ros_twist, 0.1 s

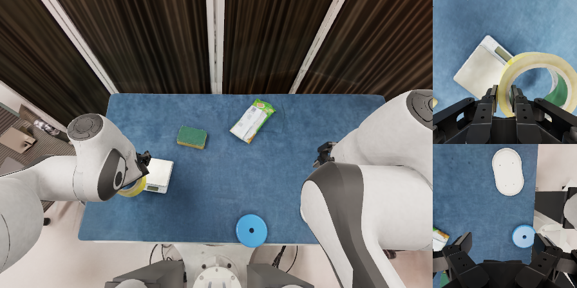R 322 -251 306, -2 -2 -100, -100 0 2, 85. L 396 255 108, 0 0 -100, -55 84 -1, 18. Camera 194 -12 846, 38 2 -92, 3 -100 0

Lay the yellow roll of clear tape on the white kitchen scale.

right_twist: {linear: {x: 0.000, y: 0.000, z: 0.000}, angular: {x: 0.00, y: 0.00, z: 0.00}}
right_gripper: {position: 0.085}
left_twist: {linear: {x: 0.003, y: 0.000, z: -0.011}, angular: {x: 0.00, y: 0.00, z: 0.00}}
left_gripper: {position: 0.000}
